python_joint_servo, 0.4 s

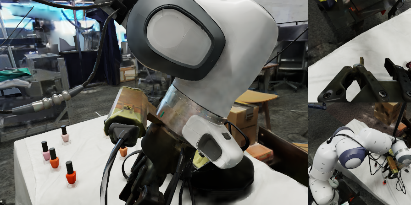R joints -16 24 -13 -108 7 98 -2, 425 -210 149, -47 28 -84, 52 85 -1, 50. Camera 319 -477 421, 51 80 -31, 84 -55 -4
arm.servo_j([-0.271, 0.423, -0.228, -1.880, 0.118, 1.718, -0.029])
arm.gripper.move(0.050)

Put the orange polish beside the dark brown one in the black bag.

arm.servo_j([-0.325, 0.571, -0.231, -1.700, 0.152, 1.631, -0.052])
